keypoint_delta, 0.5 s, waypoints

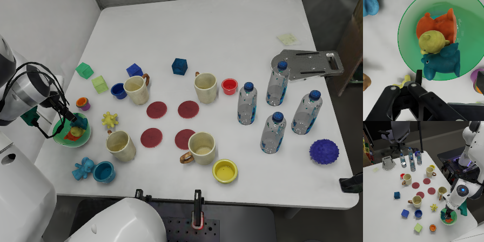R -566 713 544, 0 100 9, -74 -6 67, 75. Camera 856, -14 83 54, 99 17 0

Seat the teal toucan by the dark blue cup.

R502568506497501506499501494
